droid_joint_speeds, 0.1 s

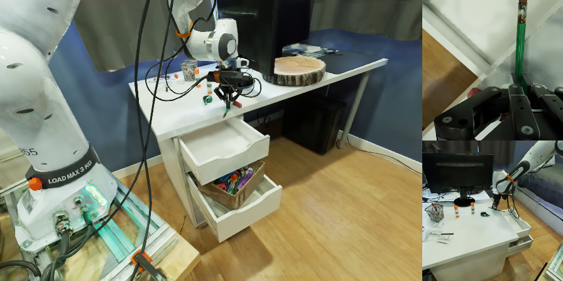R joints -10 43 15 -103 -17 143 -8, 643 46 14, -1 0 -100, -41 91 1, 7. Camera -26 -501 438, 57 58 -58, 67 -74 -9

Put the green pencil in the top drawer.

[-0.03, -0.12, 0.03, -0.04, 0.04, -0.07, -0.03, 1.00]
